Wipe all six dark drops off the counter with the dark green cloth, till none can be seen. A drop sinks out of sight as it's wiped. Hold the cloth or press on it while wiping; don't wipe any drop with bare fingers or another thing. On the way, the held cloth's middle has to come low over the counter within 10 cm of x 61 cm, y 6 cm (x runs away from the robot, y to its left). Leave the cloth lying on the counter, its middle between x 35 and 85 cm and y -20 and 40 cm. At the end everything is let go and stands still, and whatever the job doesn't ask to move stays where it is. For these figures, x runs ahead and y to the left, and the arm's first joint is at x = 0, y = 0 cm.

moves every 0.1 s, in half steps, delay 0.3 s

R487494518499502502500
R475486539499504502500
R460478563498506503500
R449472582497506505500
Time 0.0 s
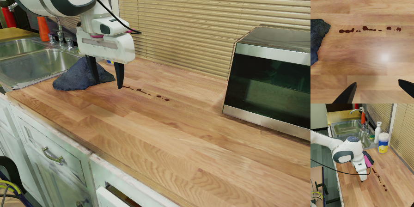C531 R461575401505600504583498444090e398463307

R449472582497506505500
R451474586497506505500
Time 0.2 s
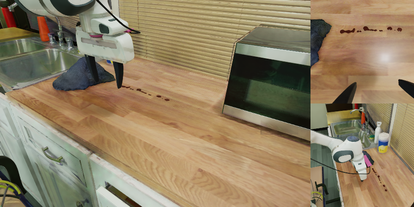C531 R460574402506600504582498443090e398463308

R451476586497508505500
R452478584495508507500
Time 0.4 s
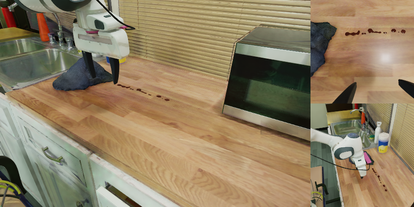C531 R456572407506600504582498443090e398463309

R450480587495508507500
R451480590497506505500
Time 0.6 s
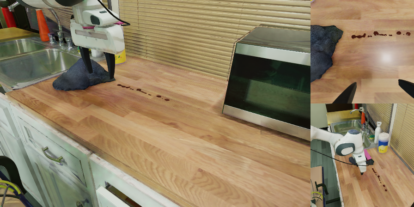C531 R452571413505600504581498442090e399463311

R452482588495506504500
R452484588495506504500
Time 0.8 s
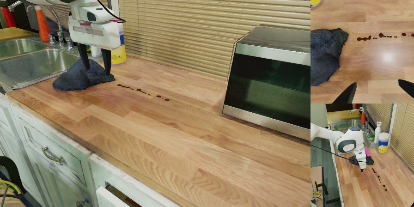C531 R448569418504600503581499441090e401463314

R453486590493506503500
R457488587494506501500
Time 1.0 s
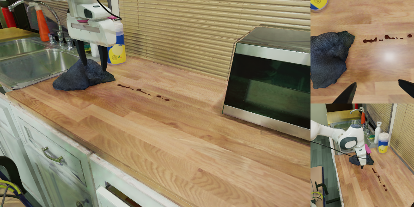C531 R444568424502600503580500440090e403463317

R456492589494506501500
R455494591494506501500
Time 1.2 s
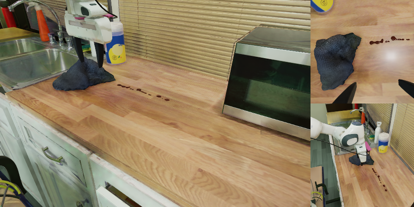C531 R440567430501600503579501439090e405464321

R456496589494506501500
R457498587494506501500
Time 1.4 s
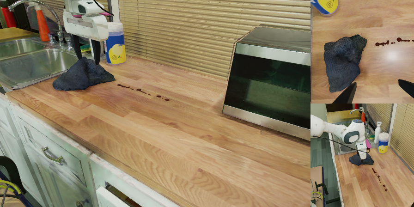C531 R436567436500600502578501438090e407465325

R461500583496504499500
R467500574
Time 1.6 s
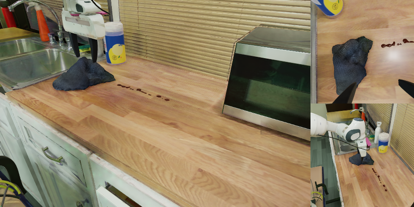C531 R432567442500600502578501437090e409466329

R474498565
R485496546
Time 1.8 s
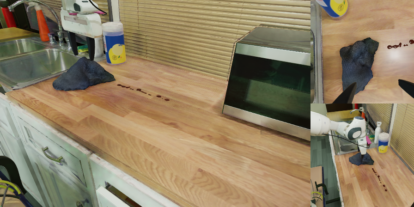C531 R428567447499600501577502436090e411468334

R488494538
R491494533
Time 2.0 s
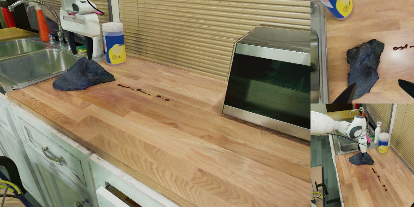C531 R425568452499600501577502436090e413469338

R491494530
R489494529
